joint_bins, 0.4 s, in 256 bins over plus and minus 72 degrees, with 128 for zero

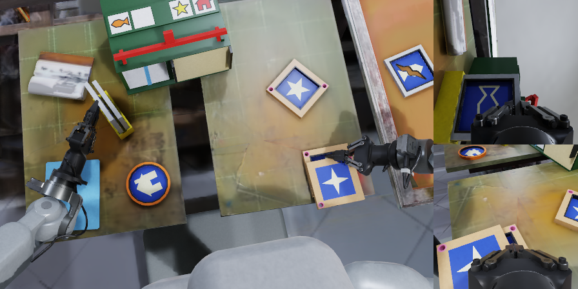R joints 1 -18 -63 112 47 5 -51, 302 -316 33, 25 66 -70, 94 -35 1, 2. L joints -7 -10 83 -112 -160 -12 39, 504 221 138, 88 -47 1, -1 0 100, 13. Camera 112 5 1153, 24 -4 -97, -18 -98 0

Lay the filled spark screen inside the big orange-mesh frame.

128 128 128 128 128 128 128 6 129 126 129 130 128 127 130 0
